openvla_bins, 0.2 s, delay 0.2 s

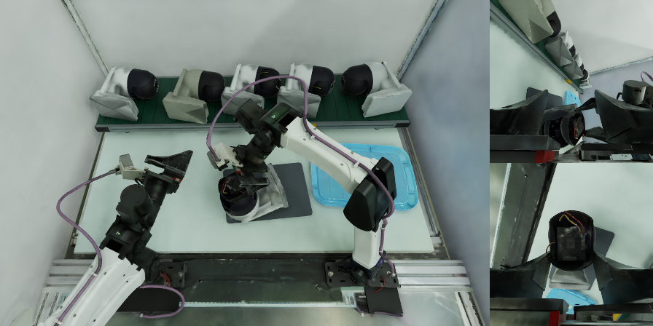R -3 47 851, -52 64 57, -40 -77 50, 73. L -170 -5 839, 22 -82 53, 39 -43 -82, 86. Camera 951, -2 -51 -86

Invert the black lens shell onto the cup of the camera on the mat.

129 121 123 111 129 150 97 128 128 128 128 128 128 254
